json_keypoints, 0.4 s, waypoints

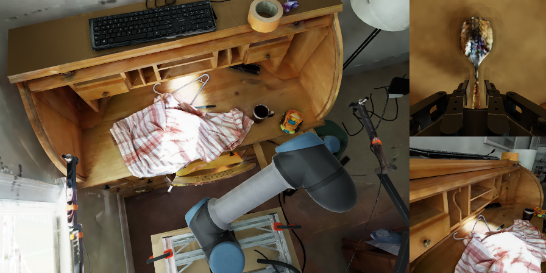R 378 -496 42, 29 29 -91, -69 72 0, 23. Camera 153 36 1260, 32 -9 -94, -26 -96 0
{"arm": {"points": [342.5, -530.7, 151.8, 392.5, -511.7, 42.3, 362.9, -481.0, 42.5]}}

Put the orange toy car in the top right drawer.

{"arm": {"points": [322.0, -522.4, 215.2, 371.3, -504.6, 105.2, 340.6, -475.2, 104.4]}}
